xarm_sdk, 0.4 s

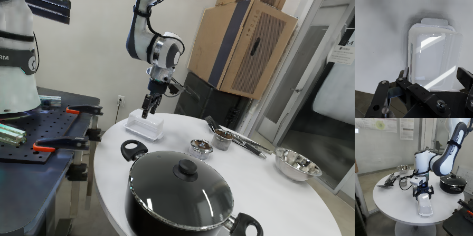R 390 217 77, -8 -10 -99, -47 -87 13, 82. Camera 270 -510 397, 30 88 -36, 94 -21 28
arm.set_servo_cartesian([389.9, 217.2, 77.3, 172.7, 1.1, -28.6])
arm.set_gripper_position(849)

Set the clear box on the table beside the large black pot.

arm.set_servo_cartesian([385.7, 212.2, 77.4, 172.3, 0.1, -29.6])
